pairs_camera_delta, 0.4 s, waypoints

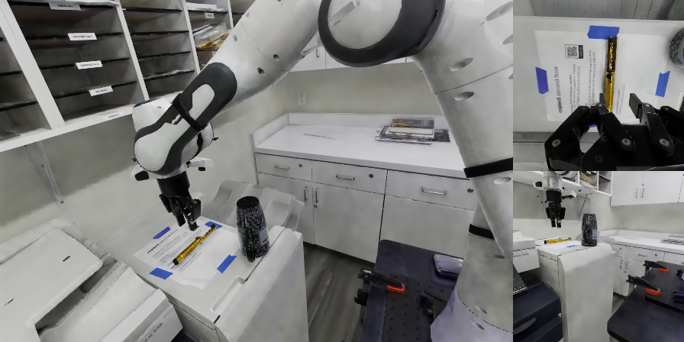R -198 150 706, 12 88 45, 84 15 -52, 43. Camera 518, -12 -89 -45

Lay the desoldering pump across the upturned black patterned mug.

position x=+5 y=+65 z=+35 rotation rx=+0.2 ry=+1.8 rz=+0.6 grip=+1
